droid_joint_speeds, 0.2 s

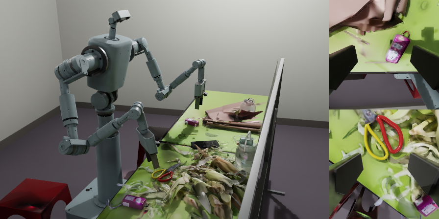R joints 128 -64 -92 -103 37 116 -31, 430 -381 98, 18 13 -97, 68 -73 3, 75. L joints -123 -86 102 -111 -11 133 -18, 453 424 135, -4 0 -100, 1 -100 0, 88. Camera 966 -1674 887, -32 88 -34, 94 34 0

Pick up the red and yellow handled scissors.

[0.38, 0.05, -0.52, 0.64, 0.27, -0.15, -1.12, 0.21, 0.00, 0.00, 0.00, 0.00, 0.00, 0.00, 0.00, 0.01]
